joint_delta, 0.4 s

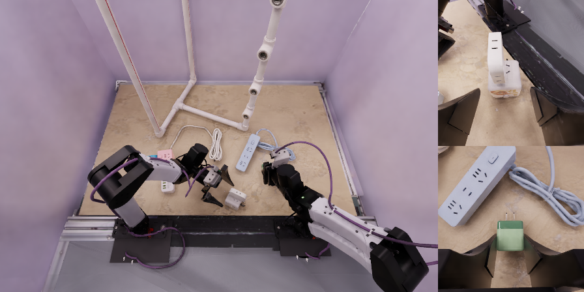R joints 35 46 6 7 17 11, 227 -200 40, 83 21 -52, 25 -97 1, 41. L joints -44 99 34 20 71 44, 116 -22 58, -50 -84 -23, -86 51 -1, 87. Camera -108 10 855, 48 0 -88, 0 -100 0

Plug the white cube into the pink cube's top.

R500500500500500500459 L463538472647440401501
